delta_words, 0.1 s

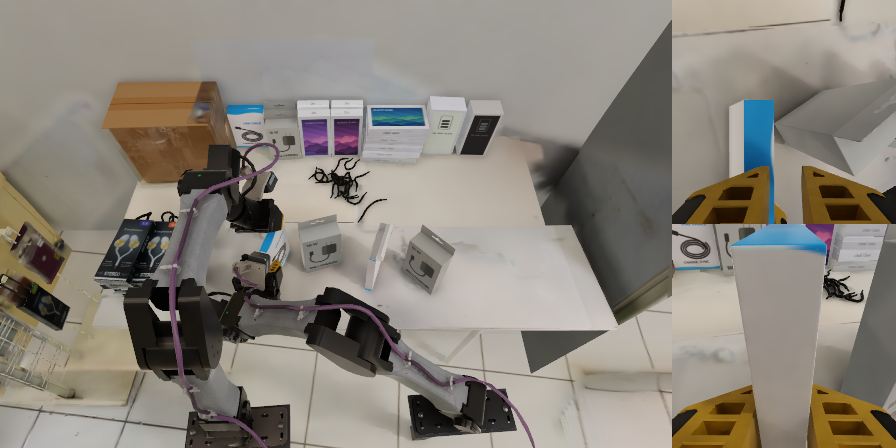R -160 803 407, 26 20 95, 97 -5 -25, 17. L -143 715 459, 42 86 27, 90 -38 -21, 12. Camera 895, -1 84 54, 100 1 0

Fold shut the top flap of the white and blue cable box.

R right 0 open 40 L left 4 up 36 away 4 tipaway 1 cw 2 tipleft 1 open 13
